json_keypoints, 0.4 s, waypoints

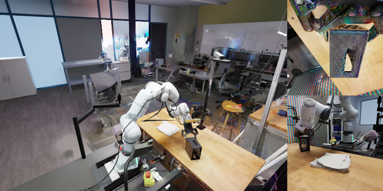R 513 -188 117, -29 -66 -69, 91 -41 1, 89. Camera -402 -784 1000, 51 76 -40, 83 -56 0
{"arm": {"points": [547.8, -108.6, 199.6, 463.7, -165.5, 115.7, 562.6, -210.4, 117.3]}}

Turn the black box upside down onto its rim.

{"arm": {"points": [550.9, -108.8, 197.1, 464.8, -161.4, 112.4, 562.4, -209.0, 112.3]}}
